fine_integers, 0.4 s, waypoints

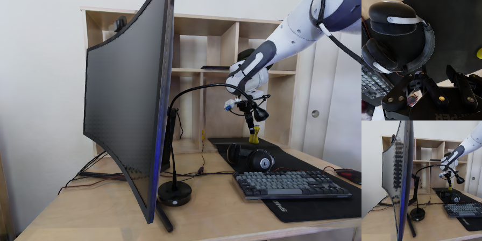R 761 -80 164, 2 -31 -95, 88 -45 17, 47. Camera 9 417 348, 97 -16 -16, -16 -99 0
76121,-8011,16436,24521,14633,-2021,4732

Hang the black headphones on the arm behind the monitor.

78137,-8161,5498,24140,15717,-2067,4794
